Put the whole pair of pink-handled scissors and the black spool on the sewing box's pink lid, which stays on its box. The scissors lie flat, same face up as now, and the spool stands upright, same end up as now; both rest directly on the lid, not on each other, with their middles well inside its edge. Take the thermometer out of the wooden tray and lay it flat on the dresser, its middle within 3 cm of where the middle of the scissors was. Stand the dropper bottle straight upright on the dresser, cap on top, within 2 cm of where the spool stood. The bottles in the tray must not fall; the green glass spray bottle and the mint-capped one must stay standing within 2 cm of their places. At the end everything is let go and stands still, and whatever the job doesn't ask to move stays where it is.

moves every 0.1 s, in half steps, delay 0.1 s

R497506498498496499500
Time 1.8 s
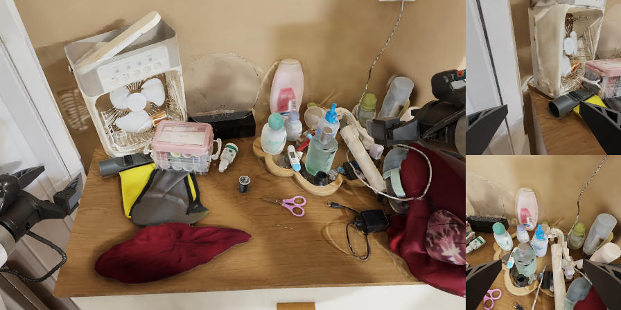C550 R569611362474559577595501531089e620596247 L417643357521528594597501478090e435668238

R492512498498492496500
R484528496494484494491
R476542493491478492491
R473552491490472490486
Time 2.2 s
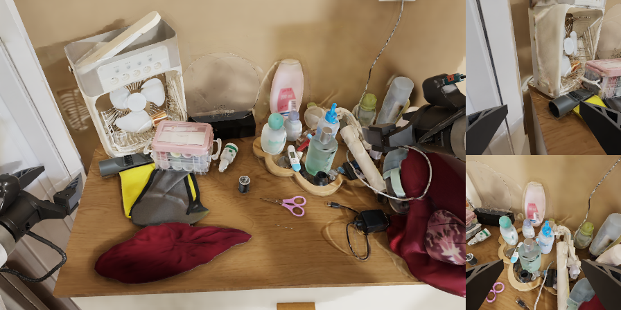C550 R566614361469561572592499540083e620597249 L417643357521528594597501478090e435668238

R467558490488466489490
R467560490486466488485
R467560490488466489490
R465560489488466489486
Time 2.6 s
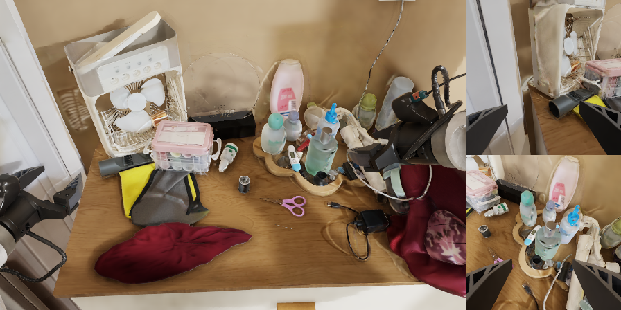C550 R559626359459570558578495562065e619599254 L417643357521528594597501478090e435668238

R465560489489466487490
R462558490488466489485
R464556491488466489490
R463556493489466487486
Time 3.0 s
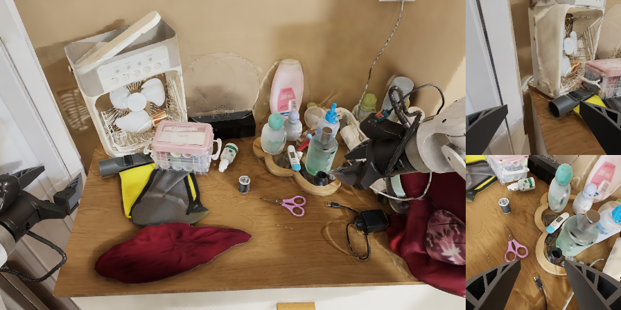C550 R552638356453579540559494580046e617603263 L417643357521528594597501478090e435668238

R464556491489466487490
R464552491488468489486
R472546493489474491490
R477536496492480493495
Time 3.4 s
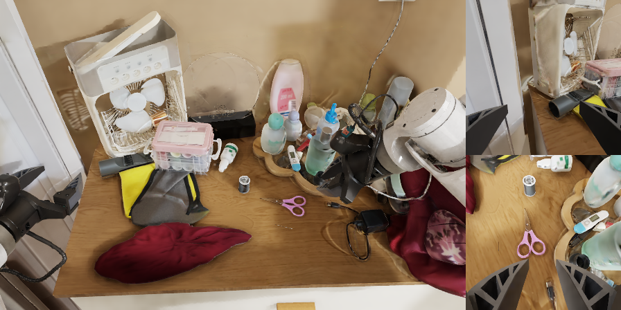C550 R545650354453586522538497593029e614605273 L417643357521528594597501478090e435668238

R483530497496486495494e489492524
R485524498498488496494e492490518
R492520498498490496500
R492516498498492496500
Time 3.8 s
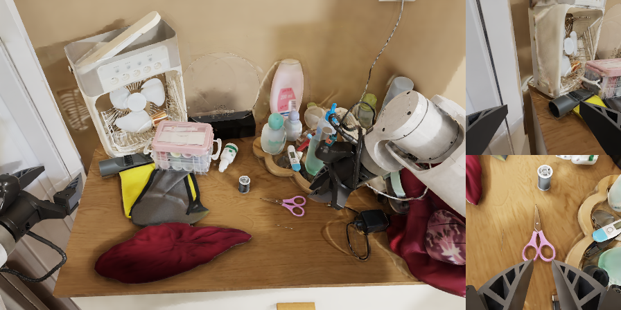C550 R541655353454588514527499596021e611605278 L417643357521528594597501478090e435668238

R493514500498496496500
R495510501
R497508501498496499500
R497512501
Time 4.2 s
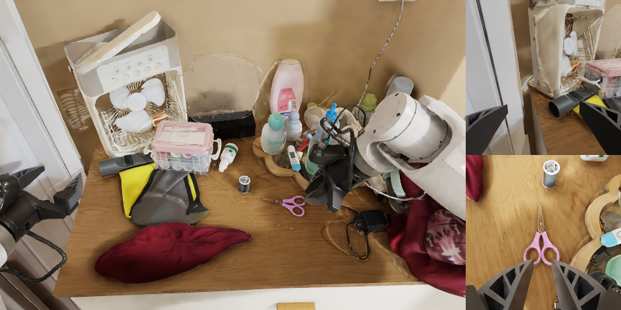C550 R540658353455589511524500597021e610605280 L417643357521528594597501478090e435668238

R495512501
R496510500500498500500
R498506499
hold
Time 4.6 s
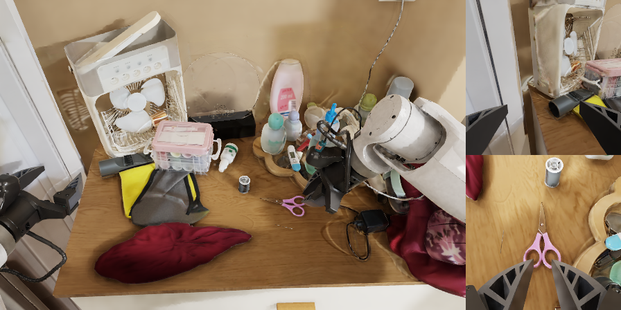C550 R539659353455589510522500597021e609605281 L417643357521528594597501478090e435668238

hold
hold
R497506501
R495510501
R496510500
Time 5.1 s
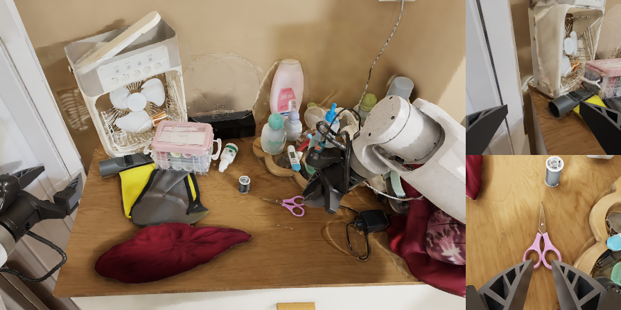C550 R539661353455589510522500597021e609606281 L417643357521528594597501478090e435668238

R496510500
R493510500
R494508499
R496508500
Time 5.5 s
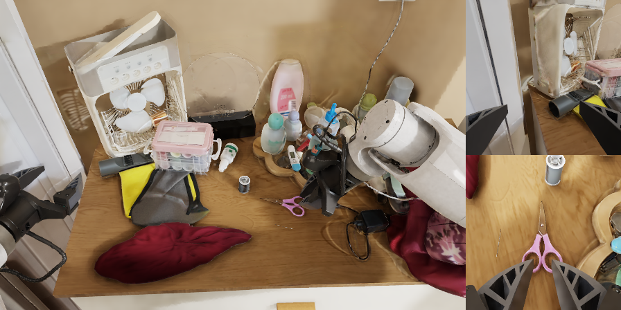C550 R538662353455589510522500597021e609607281 L417643357521528594597501478090e435668238

R493510500
R493508500
R496508500
R495510501
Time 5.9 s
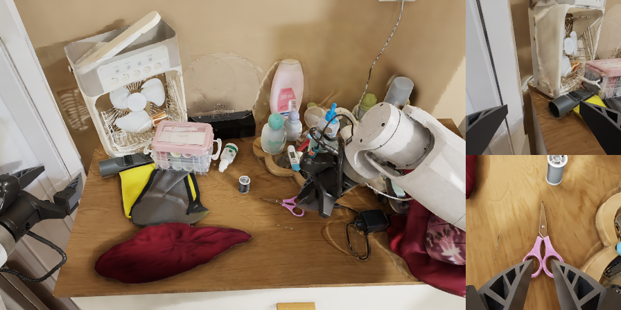C550 R537664353455589510522500597021e608607282 L417643357521528594597501478090e435668238

R495510501
R496508500
R498508499e502492501
R498510499e502490501
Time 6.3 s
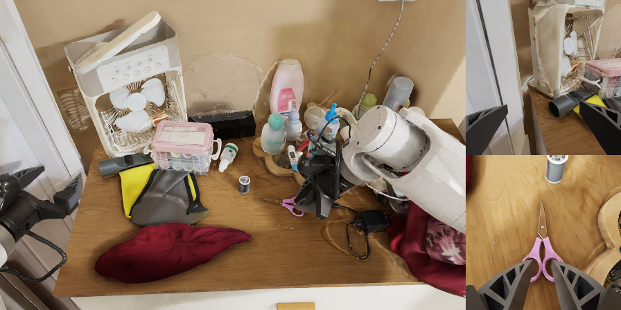C550 R536666353455589510522500597021e608608282 L417643357521528594597501478090e435668238

R503508499
R500500500
hold
hold
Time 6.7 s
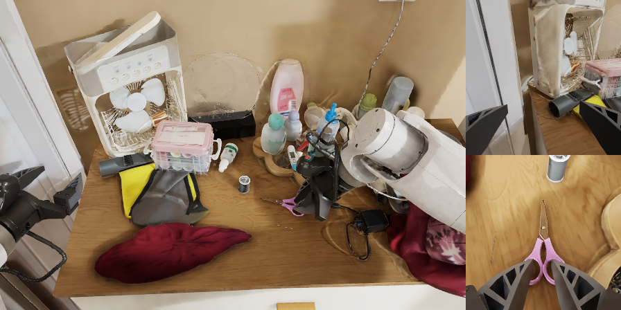C550 R536667353455589510522500598020e608607282 L417643357521528594597501478090e435668238

hold
R500500500500500500479
R500498500500500500479
R497488501500500500491
R495476501500500500491
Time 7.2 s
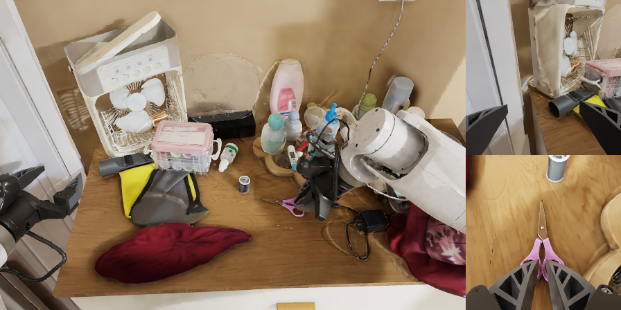C550 R536666353455589510522501597009e608606282 L417643357521528594597501478090e435668238

R490454506502500501491
R485436510
R487444511
R491462508
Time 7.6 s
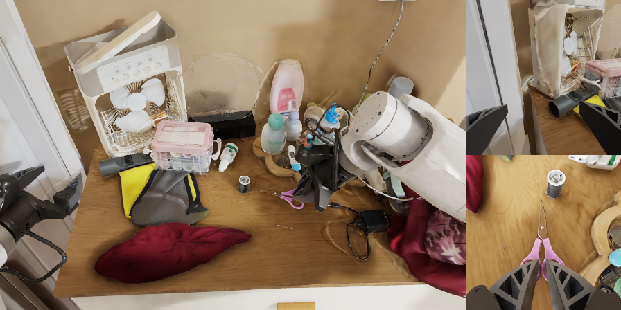C550 R534658354455589510523501597009e607604284 L417643357521528594597501478090e435668238

R497482505
R500492504
R501496503
R501496503
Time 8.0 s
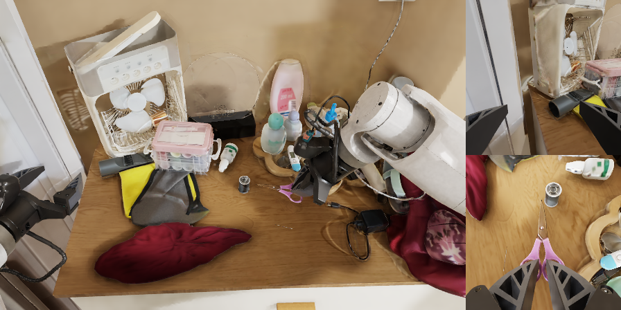C550 R533654355455589510523500597009e607603285 L417643357521528594597501478090e435668238

R501496503
R501496503
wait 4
R490496506
R480490511498502499491
R460480521496508500491
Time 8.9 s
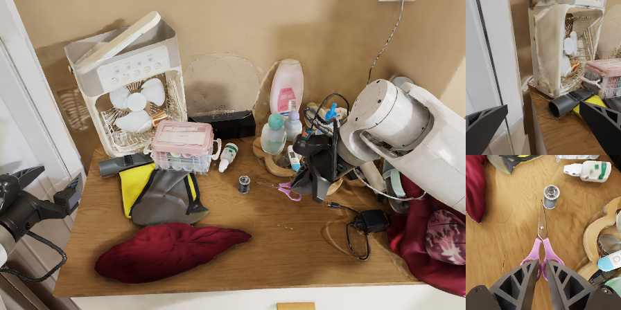C550 R531653356455589510523501597009e605602287 L417643357521528594597501478090e435668238

R448474530496510500492
R457478524
R457478524500506500492
R449474528497510501492e462474538
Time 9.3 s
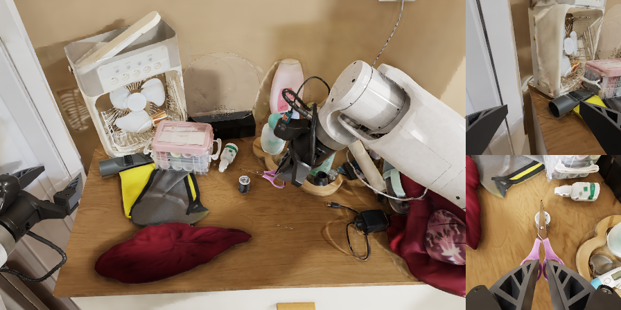C550 R523649361457589511530502595009e599600294 L417643357521528594597501478090e435668238

R438470531497510501492e454456540
R465484521497508498492
R463490520497506498492
R451488529497510498492
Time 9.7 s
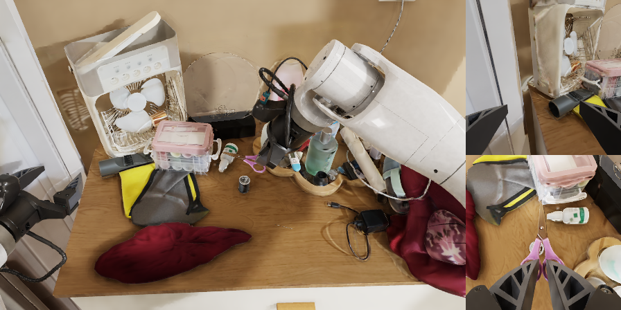C550 R514644366456589512535505594009e592594300 L417643357521528594597501478090e435668238

R442482533497510498492
R466492522498506496492
R465498521498506496492
R448500530497510498492e439468522
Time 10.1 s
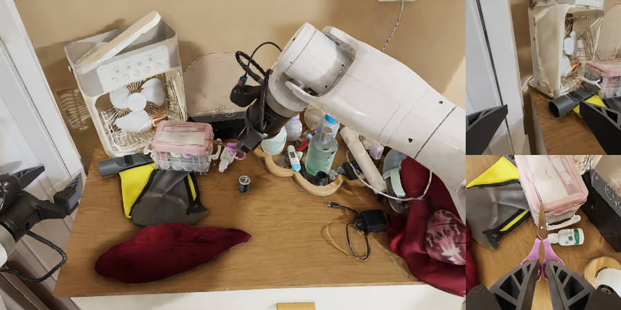C550 R503641372458590512541507591009e580585306 L417643357521528594597501478090e435668238

R439498534497510498492
R464500523498506499492
R464504523498508499492
R453508530497510498492e429482515
